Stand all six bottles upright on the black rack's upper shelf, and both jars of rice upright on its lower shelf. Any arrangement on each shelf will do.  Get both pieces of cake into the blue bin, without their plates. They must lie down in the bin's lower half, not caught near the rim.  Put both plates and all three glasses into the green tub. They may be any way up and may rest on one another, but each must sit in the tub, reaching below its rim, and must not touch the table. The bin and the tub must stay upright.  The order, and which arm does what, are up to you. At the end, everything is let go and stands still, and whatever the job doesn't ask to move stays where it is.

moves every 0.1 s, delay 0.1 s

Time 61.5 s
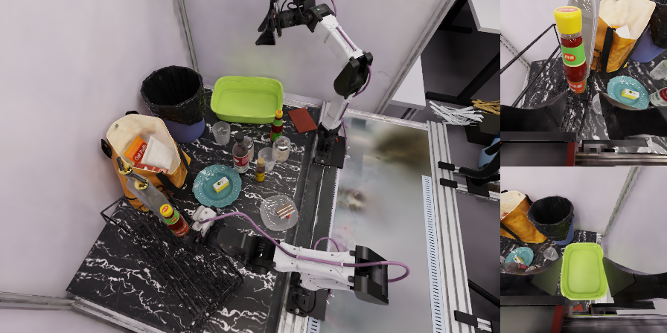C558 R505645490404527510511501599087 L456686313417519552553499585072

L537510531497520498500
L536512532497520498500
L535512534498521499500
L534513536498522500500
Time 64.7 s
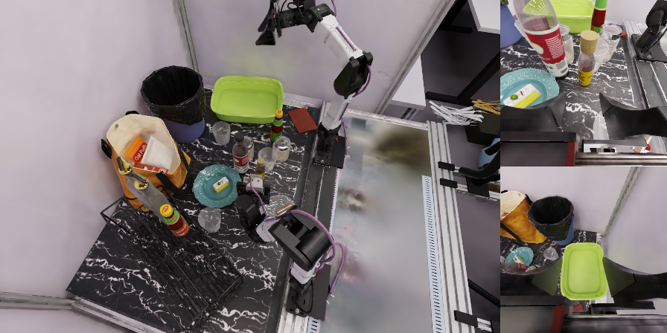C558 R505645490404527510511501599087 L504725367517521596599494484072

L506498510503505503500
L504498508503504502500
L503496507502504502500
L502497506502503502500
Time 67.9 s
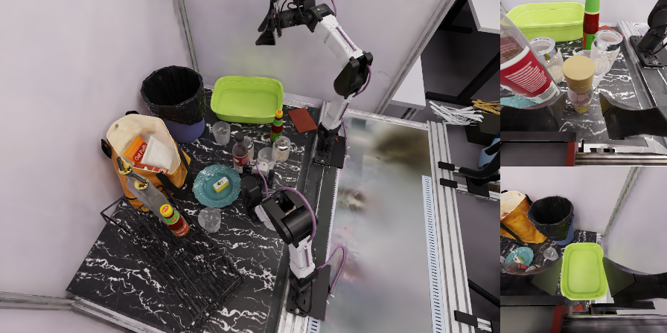C558 R505645490404527510511501599087 L510728386525519595597498475072

L495500501499496498500
L495500501499496498500
L495500501499496499500
L497500501
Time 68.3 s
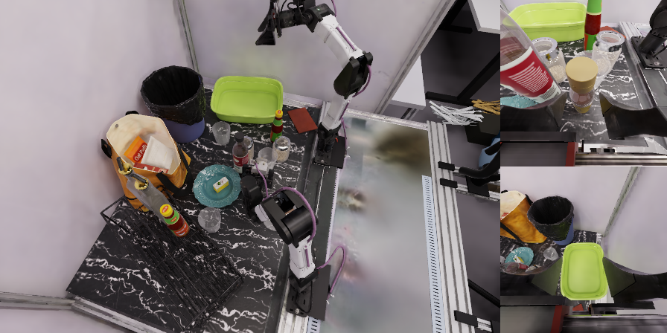C558 R505645490404527510511501599087 L509728386523519596597498478072

hold
hold
hold
hold
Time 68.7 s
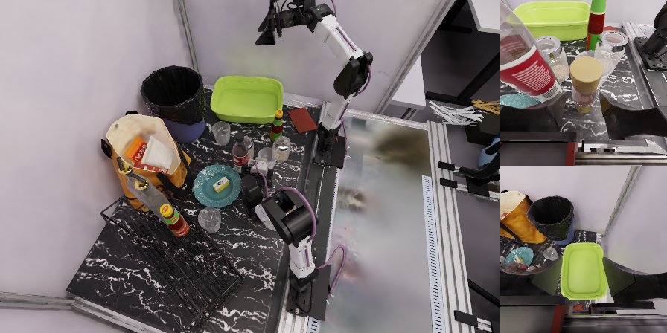C558 R505645490404527510511501599087 L508729386521520596598497480072

hold
L501499499500501500460
L500499499500501500460
L500499499500501500460
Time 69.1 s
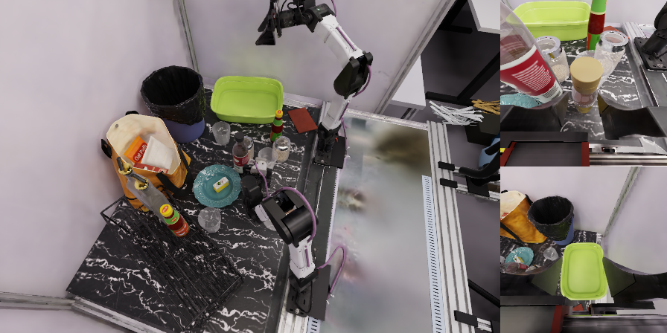C558 R505645490404527510511501599087 L508729386521520596598497479040

L500499499501501500460
L500499499501501500461
L500499499501501500461
L501493499
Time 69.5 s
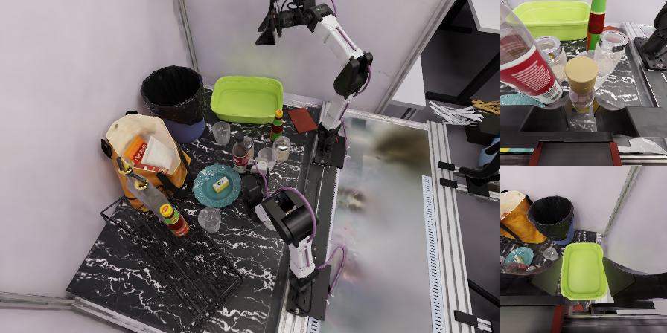C558 R505645490404527510511501599087 L508729386521520596598497479040

L501488500
L502482500
L501477500
L500469500
L500463501503501501490
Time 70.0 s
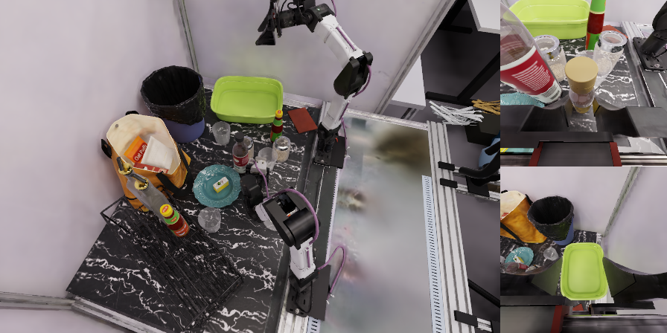C558 R505645490404527510511501599087 L509726386521521595598495479040

L500457501503501501490
L501455501
L501453501
L501453500
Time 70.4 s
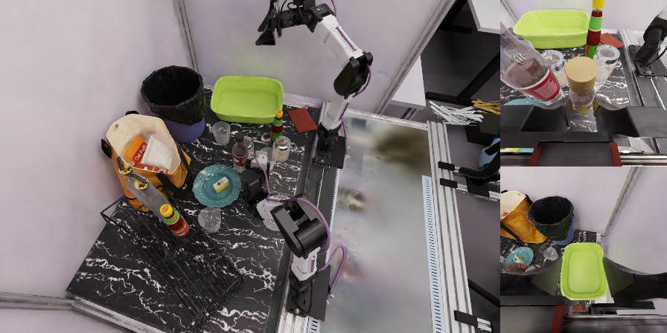C558 R505645490404527510511501599087 L508715387521520596598497479040

L501454499
L502455498
L502468498
L503481497
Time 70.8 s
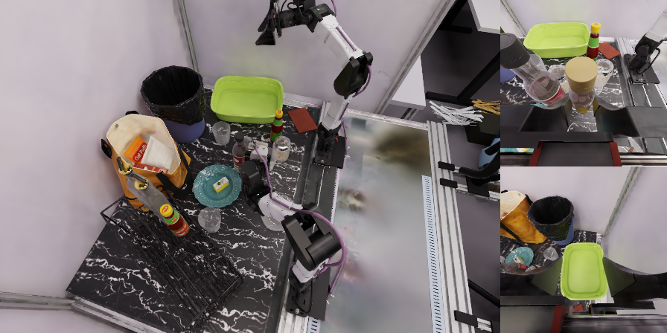C558 R505645490404527510511501599087 L508702387521519596598498479040

L502492497
L502496498
L501493499
L501491500
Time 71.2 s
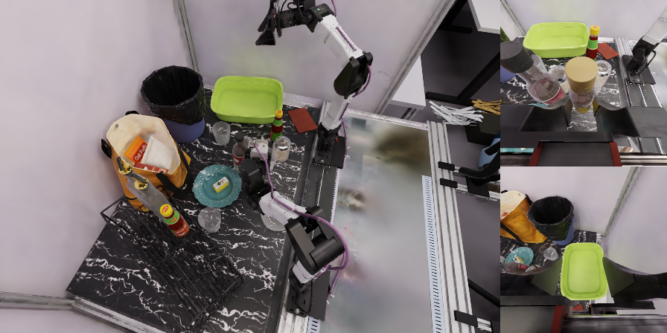C558 R505645490404527510511501599087 L508703386522521595598496479040

L501491500
L500491500
L500491500
L499494501
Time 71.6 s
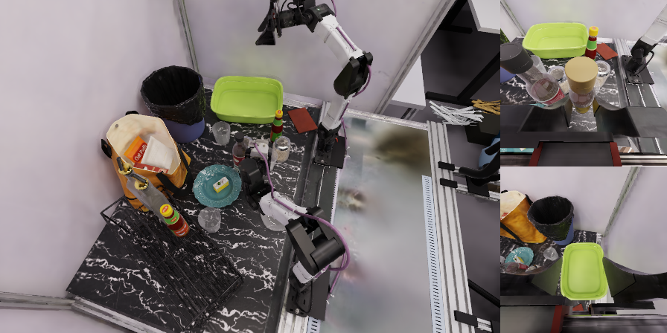C558 R505645490404527510511501599087 L509701386522520595597496478040

L499496501
L499498501
L499499501
L499499501
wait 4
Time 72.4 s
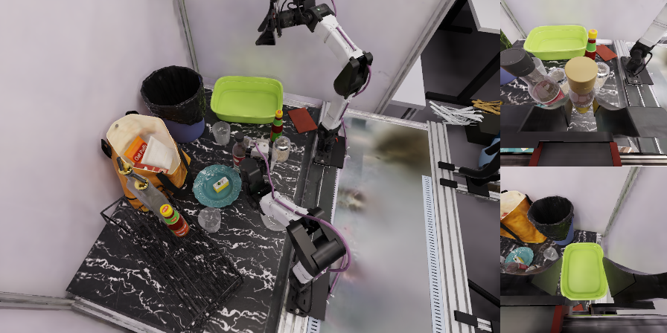C558 R505645490404527510511501599087 L509700386522519596597496478040

hold
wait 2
L496496494499497500490
L493491489499494500490
L487486476499490500490
